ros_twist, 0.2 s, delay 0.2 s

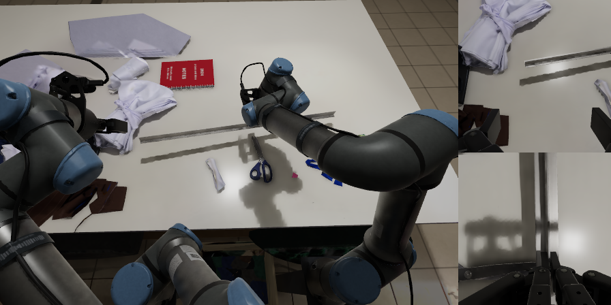R 618 -65 107, -5 29 -96, 98 18 1, 4. L 376 364 415, 47 -2 -88, -1 -100 1, 88. Camera -4 41 949, 49 -1 -87, -3 -100 0

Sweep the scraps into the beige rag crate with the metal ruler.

right_twist: {linear: {x: 0.003, y: 0.004, z: -0.051}, angular: {x: 0.00, y: 0.00, z: 0.00}}
right_gripper: {position: 0.000}
left_twist: {linear: {x: 0.000, y: 0.000, z: 0.000}, angular: {x: 0.00, y: 0.00, z: 0.00}}
left_gripper: {position: 0.088}
